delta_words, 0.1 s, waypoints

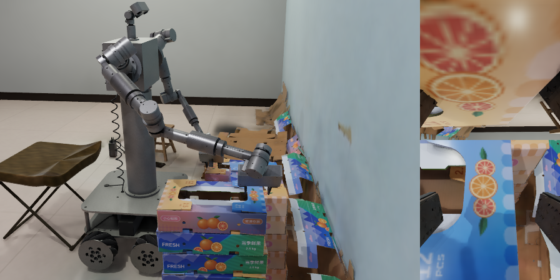R 176 652 1240, 4 79 62, 100 -1 -6, 77. L 19 980 2181, 8 87 49, -99 0 16, 66. Camera 1261, 0 34 94, 100 0 0

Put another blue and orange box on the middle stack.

R right 0 tipaway 0 open 1 L up 14 ccw 1 close 9
